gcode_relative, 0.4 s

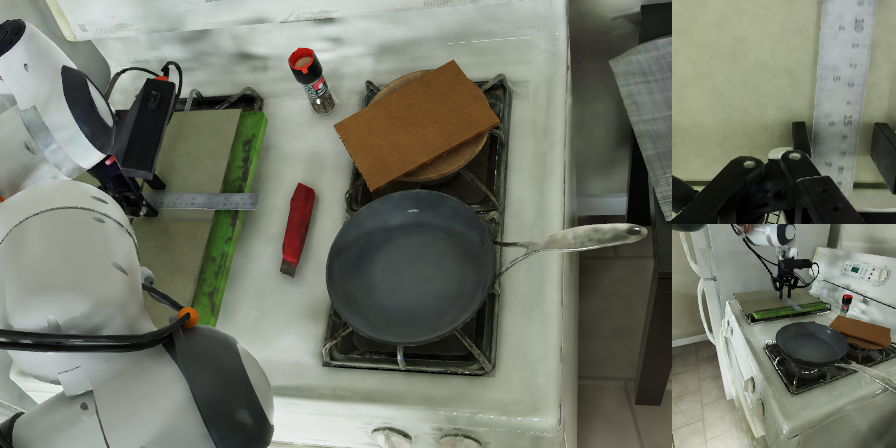R 704 258 71, 2 0 -100, -98 21 -2, 41. Camera 109 -230 901, 50 22 -84, -5 -96 -28

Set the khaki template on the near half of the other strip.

G91 G1 X0.0 Y0.0 Z-0.1 A0.0 B0.0 C0.0 S40.3
